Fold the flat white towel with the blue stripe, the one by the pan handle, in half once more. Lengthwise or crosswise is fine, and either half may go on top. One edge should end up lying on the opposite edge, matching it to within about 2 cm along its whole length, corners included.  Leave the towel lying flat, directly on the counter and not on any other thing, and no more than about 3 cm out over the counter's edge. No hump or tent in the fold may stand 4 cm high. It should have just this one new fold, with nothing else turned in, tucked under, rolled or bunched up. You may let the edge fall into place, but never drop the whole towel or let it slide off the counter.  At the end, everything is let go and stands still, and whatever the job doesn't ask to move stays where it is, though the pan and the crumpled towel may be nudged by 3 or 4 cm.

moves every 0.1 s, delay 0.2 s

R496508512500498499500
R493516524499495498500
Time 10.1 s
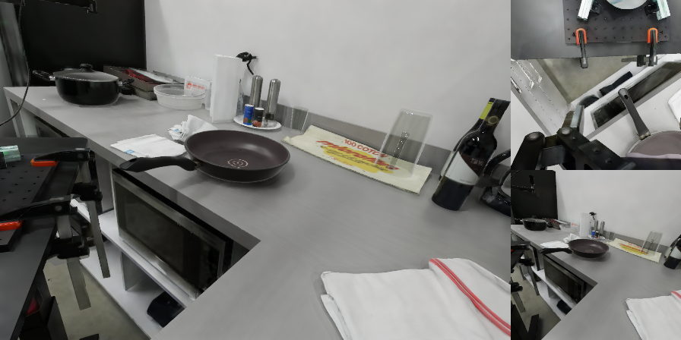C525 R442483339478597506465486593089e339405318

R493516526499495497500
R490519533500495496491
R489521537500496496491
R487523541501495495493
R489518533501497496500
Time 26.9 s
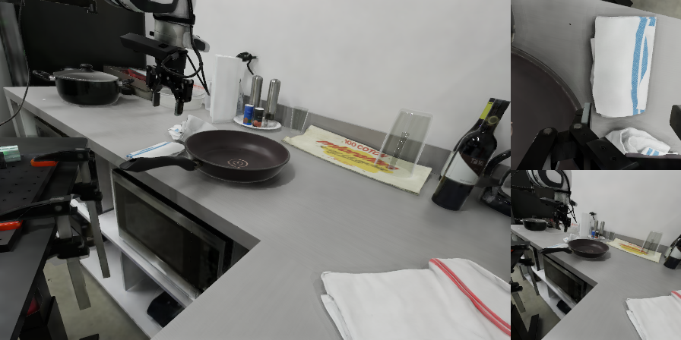C525 R444548425489599505410488541075e407400354

done
